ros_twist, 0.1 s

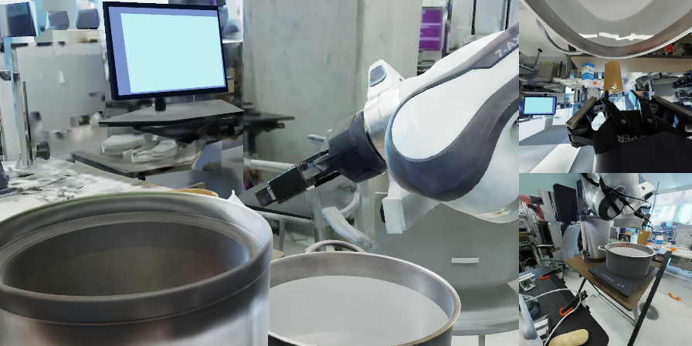R 769 -102 287, 84 10 -54, -12 99 -1, 51. Camera 298 485 513, 63 -74 -26, -76 -65 0

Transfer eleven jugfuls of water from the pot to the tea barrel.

twist: {linear: {x: 0.000, y: 0.000, z: 0.000}, angular: {x: 0.00, y: 0.00, z: 0.00}}
gripper: {position: 0.051}
